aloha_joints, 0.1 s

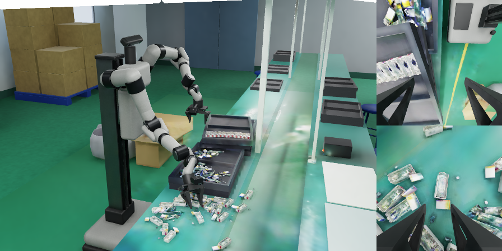R joints -8 -17 43 -87 -10 46 10, 503 -425 40, 44 -47 -76, -73 -68 0, 44. L joints -54 73 -74 -141 -6 59 -58, 301 186 192, -2 1 -100, -100 -3 2, 89. Camera 920 -1652 875, -32 88 -34, 94 35 0
[-0.935, 1.279, -1.294, -2.459, -0.103, 1.022, -1.006, 0.99, -0.138, -0.289, 0.750, -1.521, -0.178, 0.808, 0.181, 0.49]

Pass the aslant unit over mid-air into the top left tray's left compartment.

[-0.935, 1.279, -1.294, -2.459, -0.103, 1.022, -1.006, 0.99, -0.161, -0.301, 0.802, -1.457, -0.232, 0.754, 0.147, 0.49]
